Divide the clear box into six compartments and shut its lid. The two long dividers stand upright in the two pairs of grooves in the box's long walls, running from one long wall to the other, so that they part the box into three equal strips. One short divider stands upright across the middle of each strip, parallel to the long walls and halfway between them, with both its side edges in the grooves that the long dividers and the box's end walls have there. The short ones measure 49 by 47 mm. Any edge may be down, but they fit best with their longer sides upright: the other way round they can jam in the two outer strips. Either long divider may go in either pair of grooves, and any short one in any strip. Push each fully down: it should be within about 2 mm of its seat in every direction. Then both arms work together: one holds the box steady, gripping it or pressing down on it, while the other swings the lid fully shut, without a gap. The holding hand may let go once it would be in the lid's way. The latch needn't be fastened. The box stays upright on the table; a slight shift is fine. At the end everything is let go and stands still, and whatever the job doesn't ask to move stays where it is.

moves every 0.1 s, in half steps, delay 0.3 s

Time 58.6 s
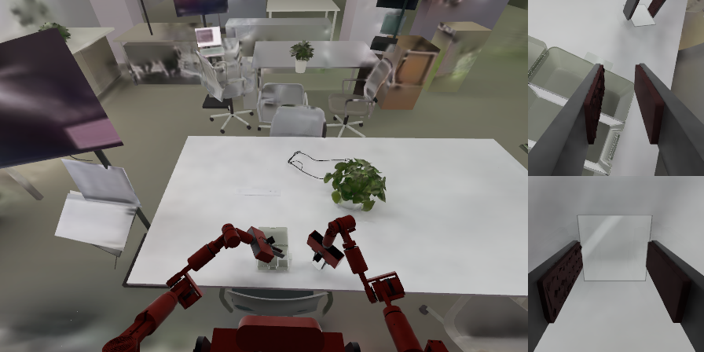C545 R561780381493600501438495578046e597733329 L517761383574567502532467411021e413731339

R413460496500562542500e450542457 L480482490468456475500
R411458495500562542500e445544449 L482484490473462479500
R413458496501562542500 L487488490478470483500
R421462496503556539500 L489490495485478489500
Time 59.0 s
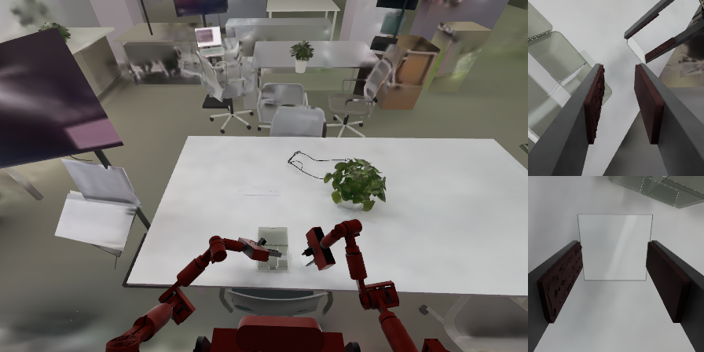C545 R543770380466594511482482597046e591739324 L513756381583554513549439437021e406744329

R432470496500548534500 L493494496490486493500
R451478495499536525500e482524465 L497498497495494496500
R465484498501524517500e502516482
R485492500502510507500
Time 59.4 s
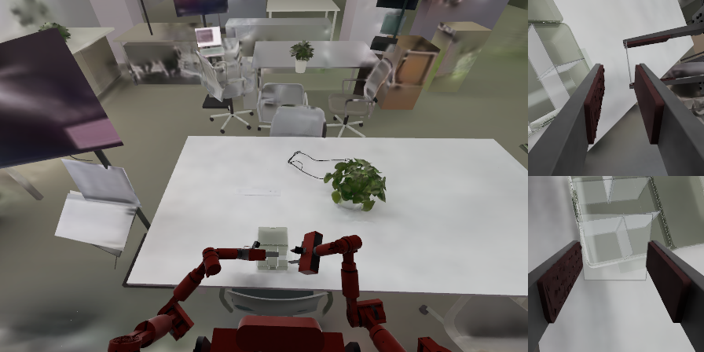C545 R528762380451582529526482595046e581747314 L510753379585548522552427457021e405752320

R496500499
hold
hold
hold
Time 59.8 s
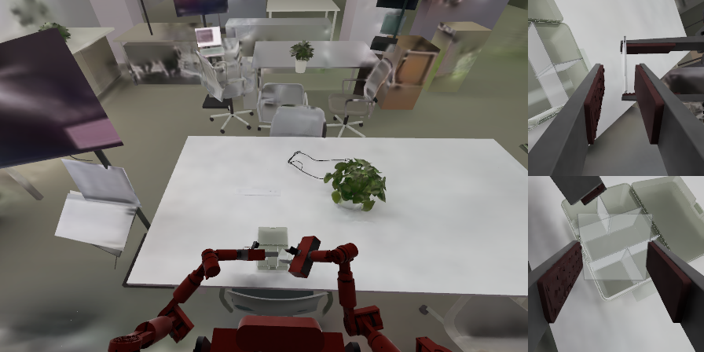C545 R519758379446575539546487588046e578750308 L510753379585546524552425460021e406753319

L517504505
L534508511500498500500
L538510514
Re524500512 L536516511
Re524500512 L520510504500500500478
L506500500500500500478
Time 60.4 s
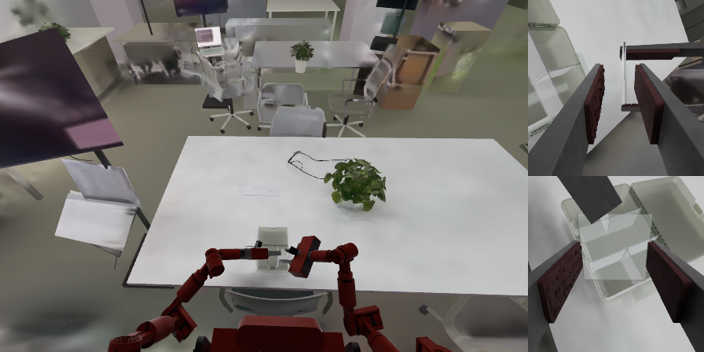C545 R519758379446575539546487588046e578750309 L514754381585547525553425460021e409753319

L500498500500500500493
hold
hold
hold
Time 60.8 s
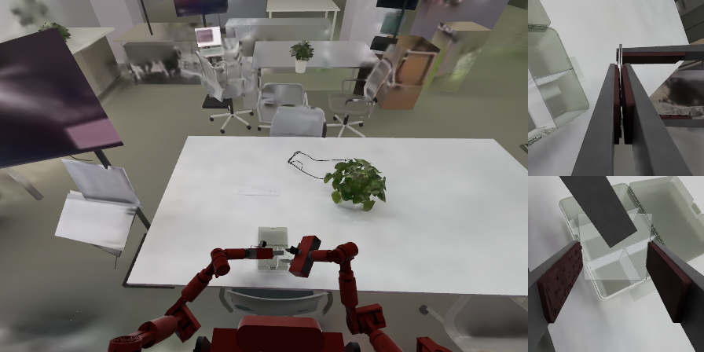C545 R520758380446575539546487588046e580750310 L518755382585546525552425460001e412752319

hold
hold
R498500499500500500523
R500500500500500500523
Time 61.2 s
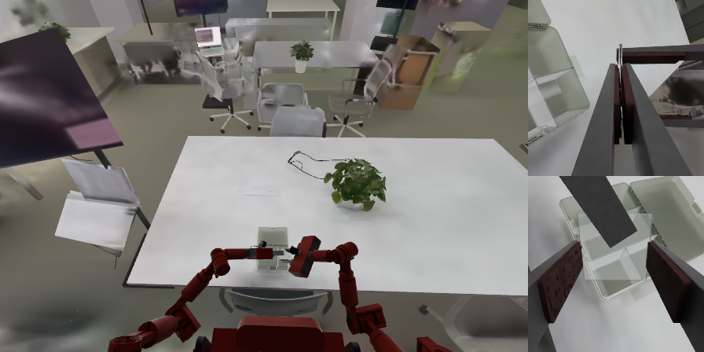C545 R520758380446575539546487588046e581750310 L517755382585546525553425460001e412752319

R500500500500500500510
hold
hold
hold
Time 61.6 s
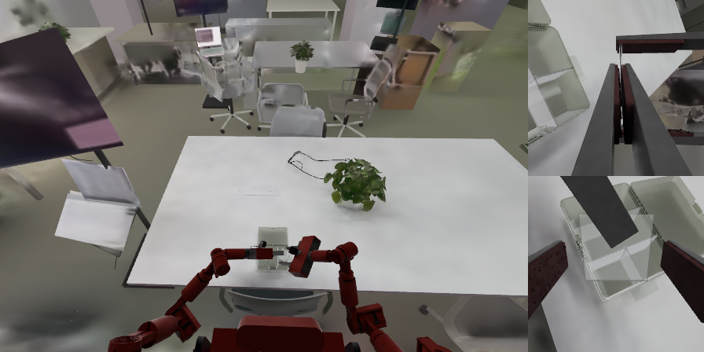C545 R519758380446575539546487588068e581750310 L517755382585546524553425460001e412752319

R508488494
R516476488
R519474487
R516476488e524494516
R508488494e521496513 Le489494507
R504498499 Le489494507
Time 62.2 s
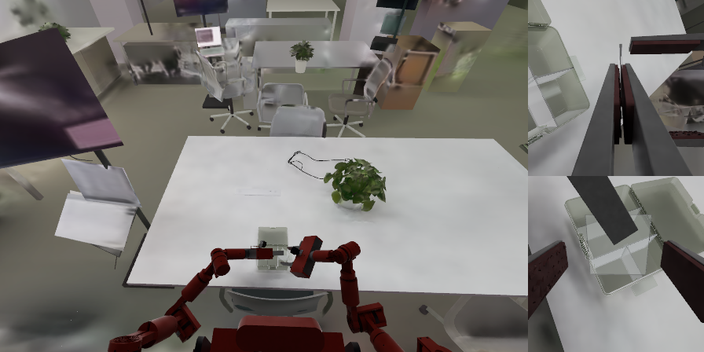C545 R521756378446575539545487588068e581750311 L517755382585546525553425460001e412752319

hold
hold
hold
hold
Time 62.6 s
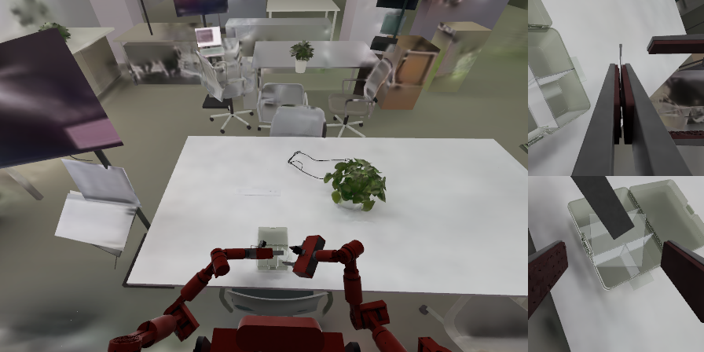C545 R523752377446575539546487588068e584749313 L517755382585546525553425460001e411752320

R510486495499502502500 L497502501505506504499
R521474488 L493502502510514507499
R522490509485520514476 L484504505519526514499
R519510533471540527476 L479504508525536520499
R516522543467548534490e502508488 L476504509528540523499
R515526547463550537500e504510489 L474504509532544525499
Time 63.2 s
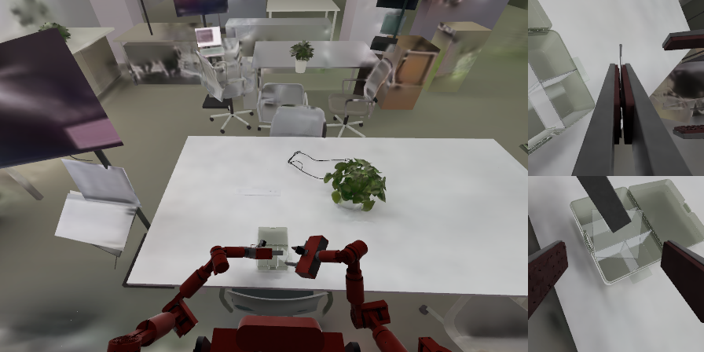C545 R525750376445574539549491587061e585749313 L516756382585549521552430451001e409748324

R516530549463550537500 L472504508532546525499
R516528551463552537500 L474504511532546525499
R514528548461550536500 L474504511534544525500
R516528549463550537500e499502496 L474504511534544525500
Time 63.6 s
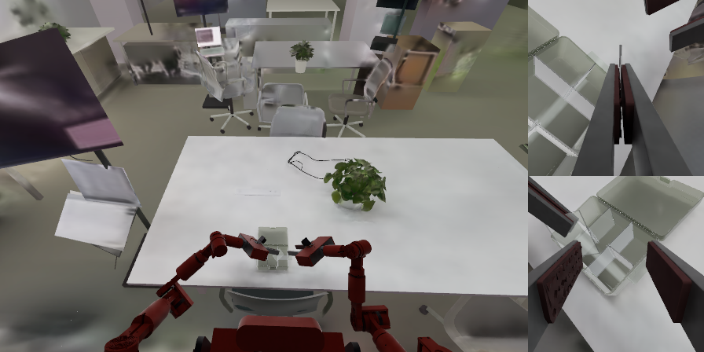C545 R530754386441570540574526562046e584750311 L511757383579560507542453422001e404736336

R516528549463552537500e505502497 L474504509532544527500
R518528550464552535500 L474504509530542526500
R516526551464550535500 L482506509525534520500
R514528548463550537500 L491508510519526514500e525486506
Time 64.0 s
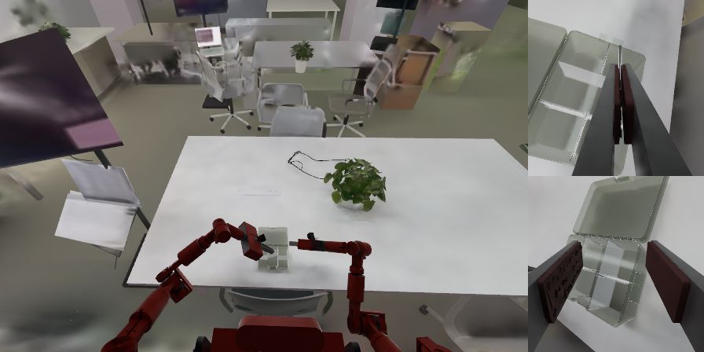C545 R533760396438565544577561519045e581750309 L505759386567574499518482403001e406723344

R515524545467546532500e503496505 L502514507510514507500e526502498
R511520537472540529500e512498508 L515518507
R510514528481528519500 L509512505
R507512519486518512500 L502504501
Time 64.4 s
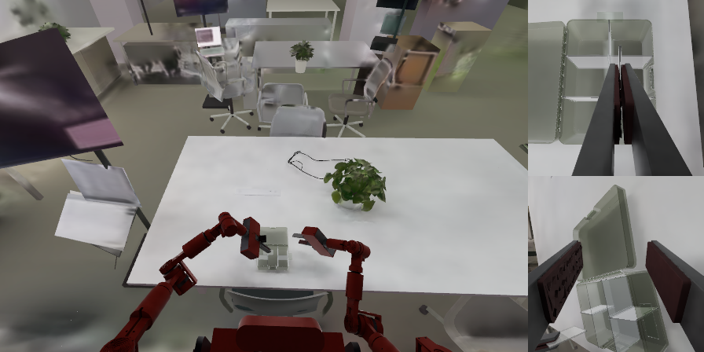C545 R537766407439562550557578472045e579749309 L502761387556583498496500400001e411716347

R503506509494510506500
Re508502500
Re510502503
hold
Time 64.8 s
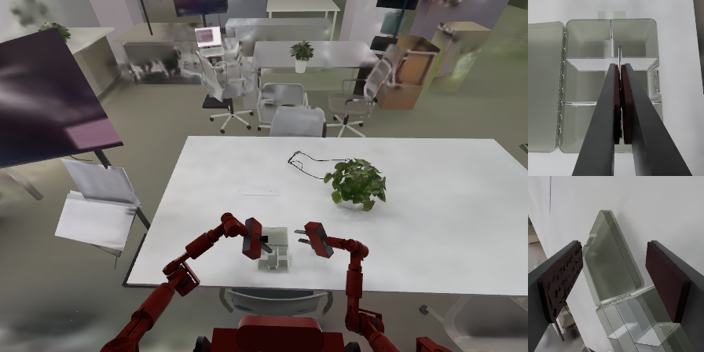C545 R539769412441561553540579453045e580749310 L504763388555583498496500400001e413717347

hold
hold
hold
hold
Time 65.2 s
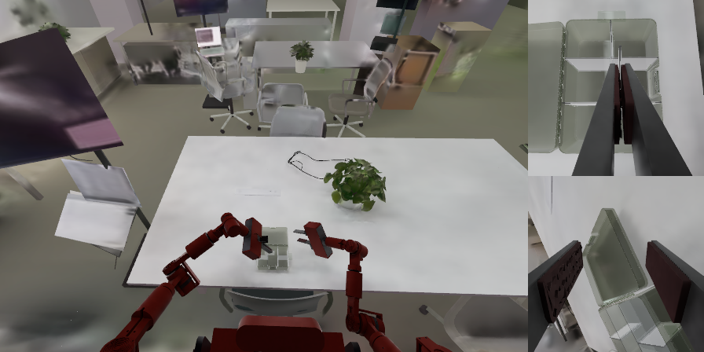C545 R538769412441561553538579452045e580749310 L504763388555583498496500400001e413717347

L507506504
L517512507
L519514506
L517512505
L510506503
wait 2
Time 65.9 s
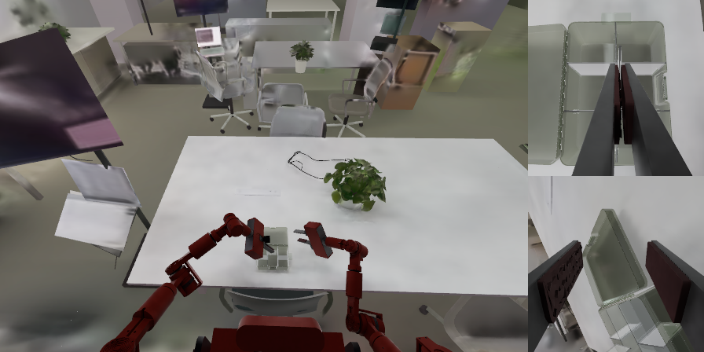C545 R538769412441561553538579452045e580749310 L507765389556583498496500400001e416717347

hold
L504504501499498502500
L506508502
L504506501
L501504503
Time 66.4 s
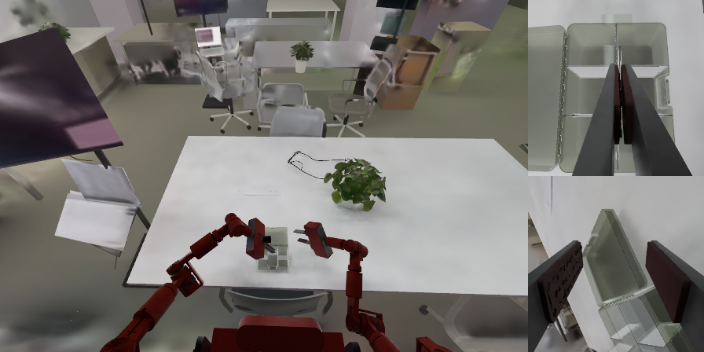C545 R538769412441561553538579452045e580749310 L508766389555583498496500400001e417717346

L501502504
L501500504
L499502502
L500506500
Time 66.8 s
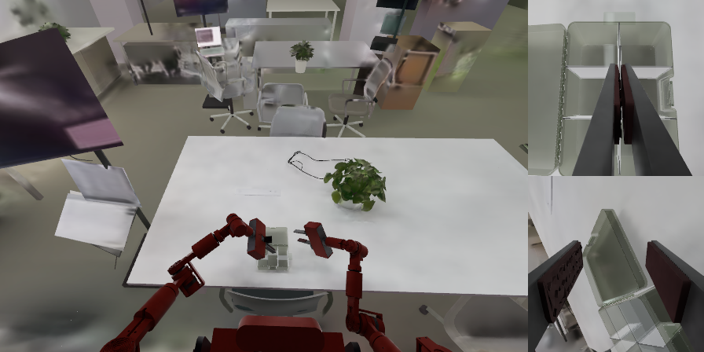C545 R538769412441561553538579452045e580749310 L508767390555584498497500400001e418717346

L500504500
hold
hold
hold
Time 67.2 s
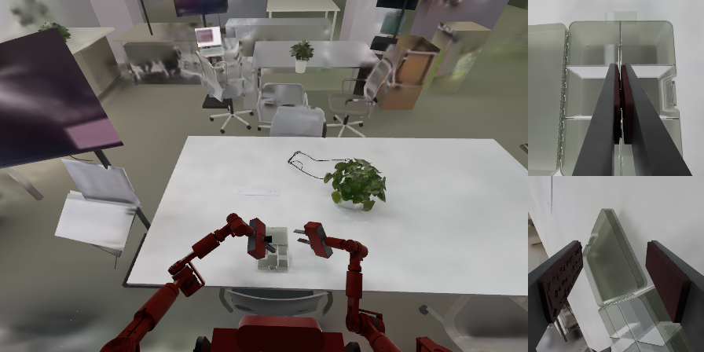C545 R538769412441561553538579452045e580749310 L508768390555584498497500400001e418717346

L500518500
L501534498
L499544497
L499546497
L501536498
L501528498
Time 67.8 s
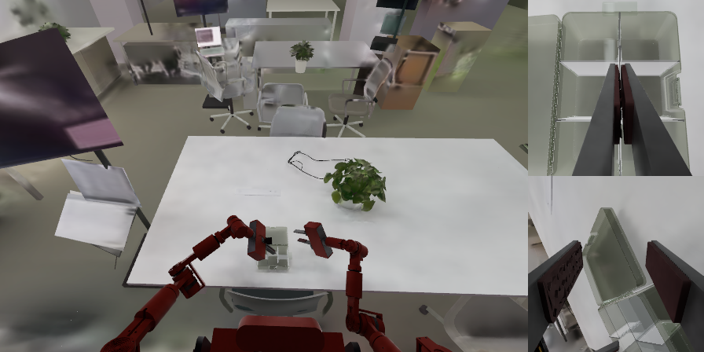C545 R538769412441561553538579452045e580749310 L508771390555584498497500400001e418718346

L500514500500500500514
L500504500500500500513
L500500500500500500505
hold
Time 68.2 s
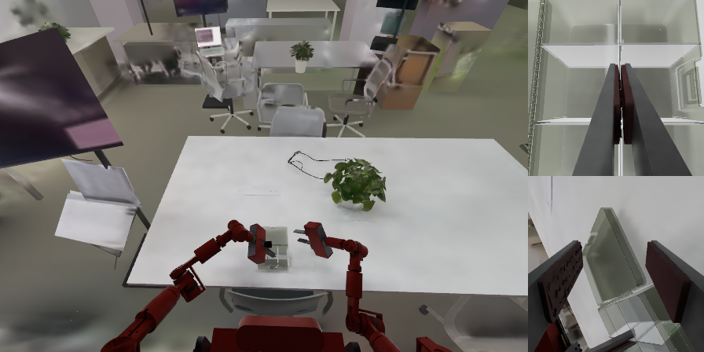C545 R538769412441561553538579452045e580749310 L508779390555583499497500400004e419722344

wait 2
L501476496
L500452492
L485446481502500494505
L469450472504500487505
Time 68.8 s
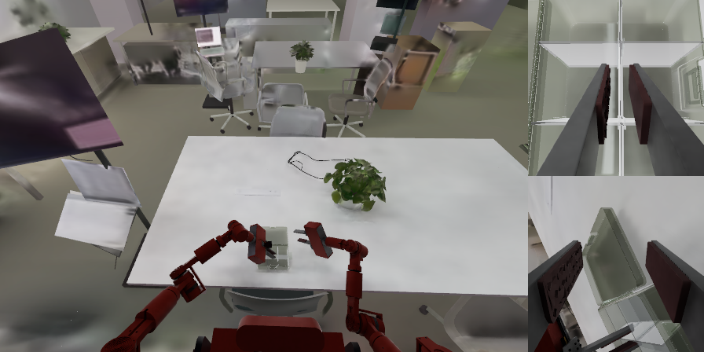C545 R538769412441561553538579452045e580749310 L508779390555584498497500400013e418722344

L442484457506500475500
L423514445506502466500e376606421
L436520455504500474500e410582426
L456518467502498482500
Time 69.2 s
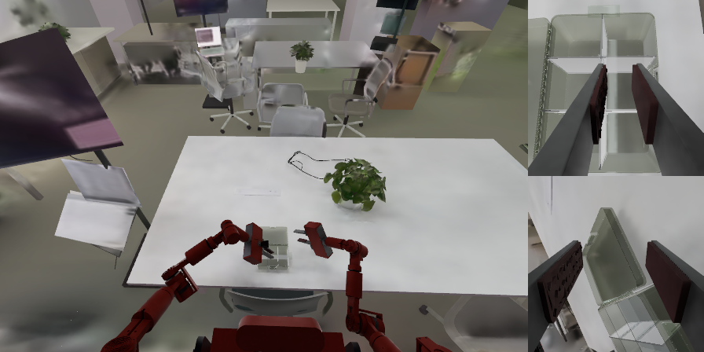C545 R538769412441561553538579452045e580749310 L506769386559581500496502400018e411723344

L480508483501500490500
L495504496
hold
hold
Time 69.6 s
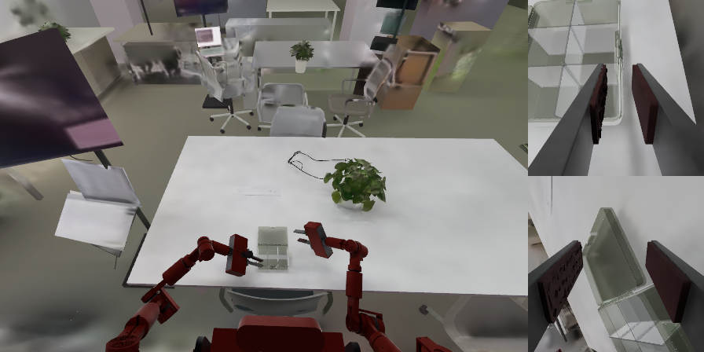C545 R538769412441561553538579452045e580749310 L493772377574567502497506400018e391740330

R491514508 L512512502
R481532515498498499500 L526526504
R468550523 L520532502
R459560529 L510532501
R457544522e507494511 L504520501500500500482
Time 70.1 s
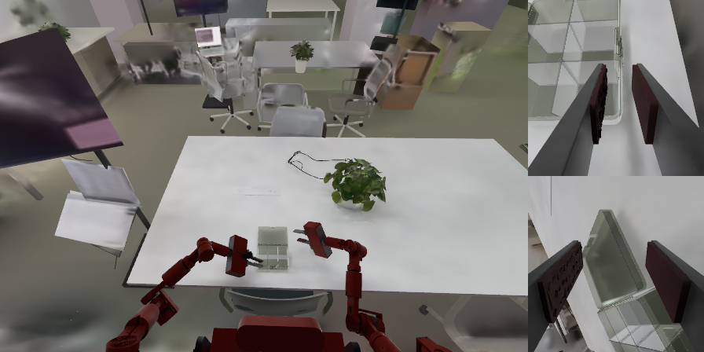C545 R537771414441561553538579452045e580749310 L494773377575566502497507400018e391741329

R460524515e509494511 L502506501500500500482
R462510509 L500502500
R465506506
R476496509513484492500
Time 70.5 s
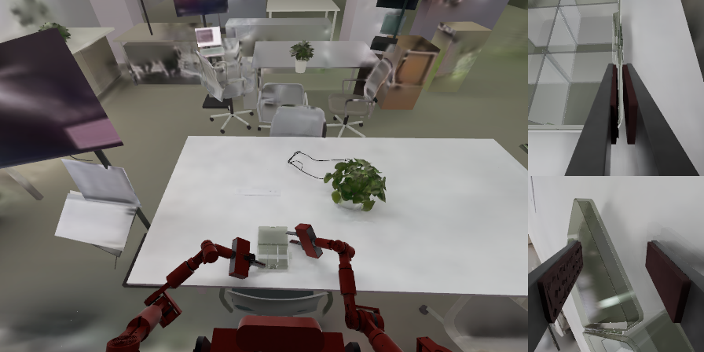C545 R528781418441561552539579452045e579748312 L496778377575567502497506400002e393743328

R487492508525470481500
R488478511537458470500
R484468510545446462500e529480534
R487460507548444460500e532480531
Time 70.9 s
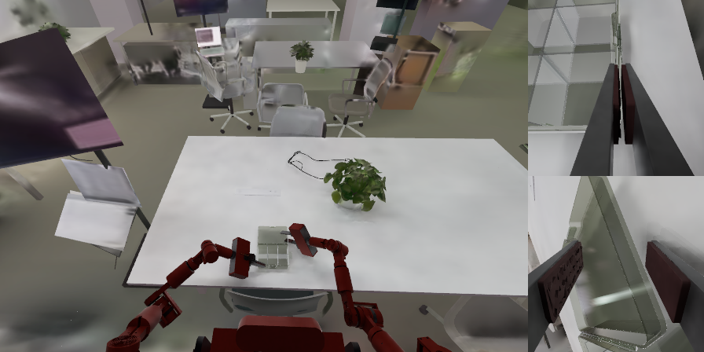C545 R522782420440561551547579461045e579746314 L496778377575566502497506400001e393743328

R495462503550444461500
R499462496552442462500
R502464492552444462500
R505466489552444462493
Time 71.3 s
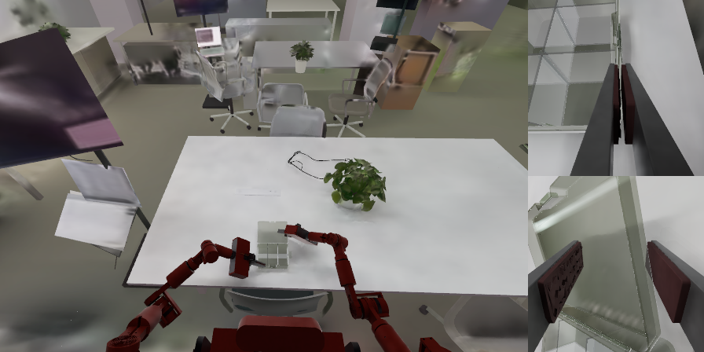C545 R520776421437561548574567511045e584742320 L496778378575566503498507400001e393743328

R507466485551444464493
R510462476552442466491
R513462466552442466493
R511464451552442466491
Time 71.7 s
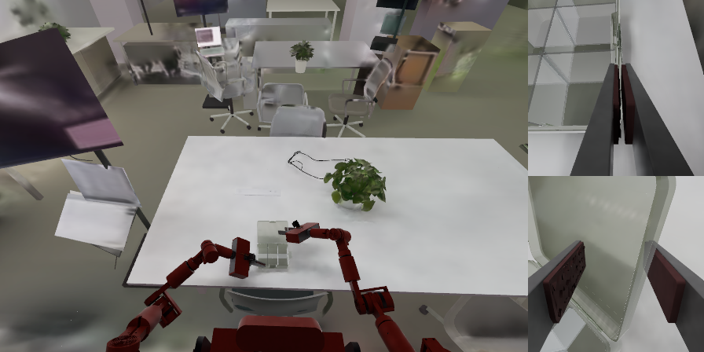C545 R520768419435561545571529564041e589741323 L496778378575566503498507400001e393743328

R509468438552442468493
R509486423551442470500
R508500414551442472500
R502514425540452479500 L500502500500500500514
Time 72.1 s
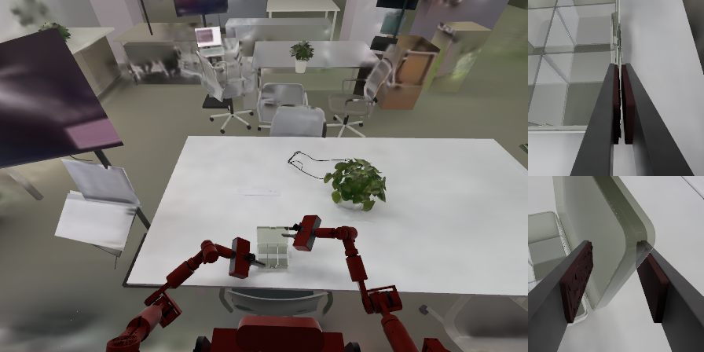C545 R522759410432561540537481591030e597742322 L496778378575566503498507400001e393743328

R500522439532464485500 L500502500500500500514
R499532449532466485507 L487484500500500500506
R498536453534462484507 L475468500
R497538461534462484506 L446454500
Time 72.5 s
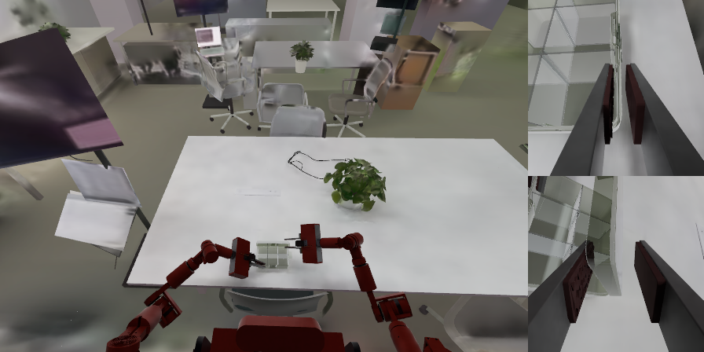C545 R523759394428561534495446584028e605747317 L496779378575566503497507400011e393742328

R497538468536464486500 L423444499
R515526479524476491509 L416450499
R533514489510488495508 L420456500
R528514498 L441470501e467488492
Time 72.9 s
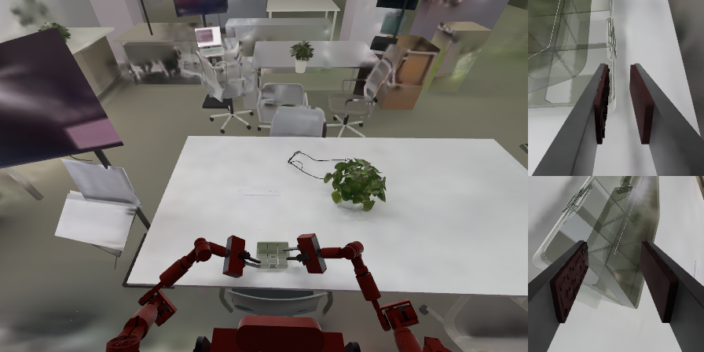C545 R522767385427561530466429562037e610751312 L488771376575566502496507400015e387740328

R519522500 L460480500e481494494
R509528499 L484492499
R504530499 L494498500
R502528501
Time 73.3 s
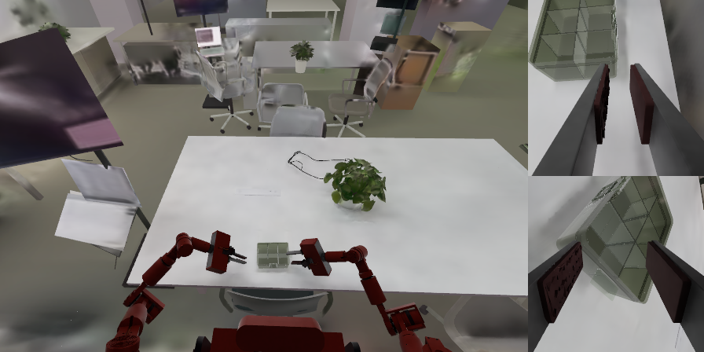C545 R527770383426561529459425552046e615752309 L475763377575567503497507400015e377736327

R502528501
R511504499
R521478498
R545460497
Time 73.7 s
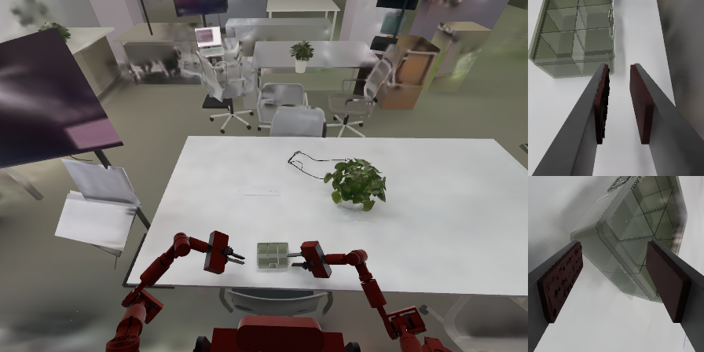C545 R528777383426561529459425552046e615754306 L473762376574567502497507400015e376736327

R563450499
R565452499
R561456498
R546470500
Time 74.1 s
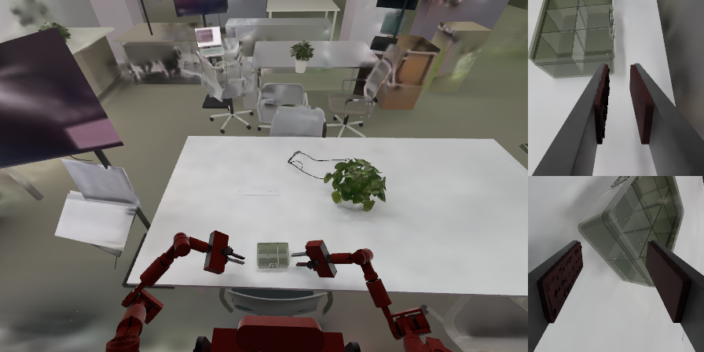C545 R533774382426561529459425552046e618753306 L473762376574567502497507400015e376736327

R531480501
R515492500
R504498499
hold
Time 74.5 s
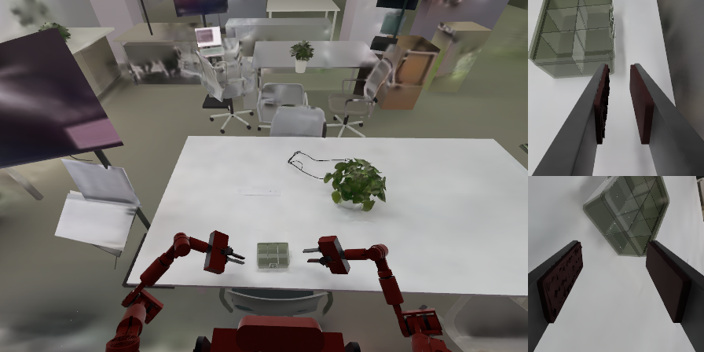C545 R545765383426561529459425552046e626750306 L473762376574567502497507400015e376736327

hold
hold
hold
hold
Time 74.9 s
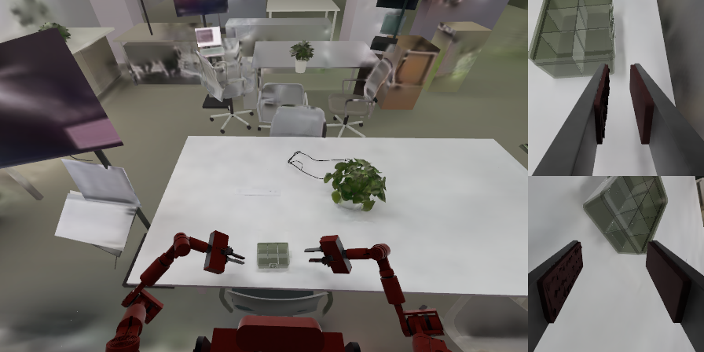C545 R547764383426561529459425552046e627749306 L473762376574567502497507400015e376736327

hold
hold
hold
hold
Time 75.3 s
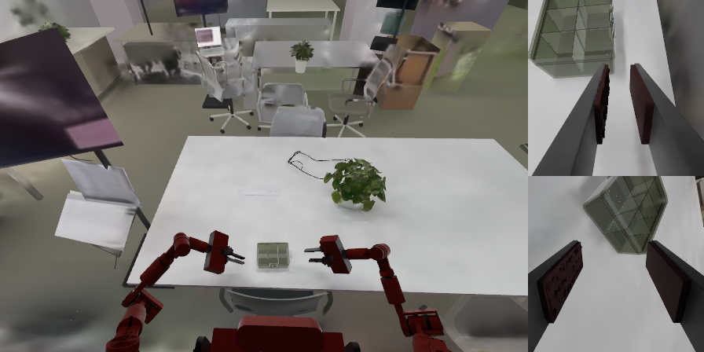C545 R547764382426561529459425552046e627749306 L473762376574567502497507400015e376736327

hold
hold
hold
hold
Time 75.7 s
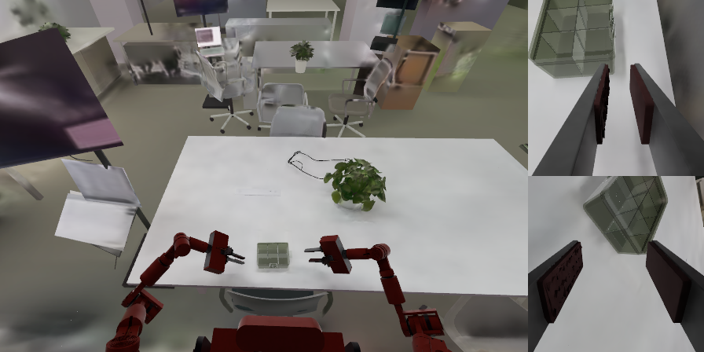C545 R547764382426561529459425552046e627749306 L473762376575567502497507400015e376736327

done
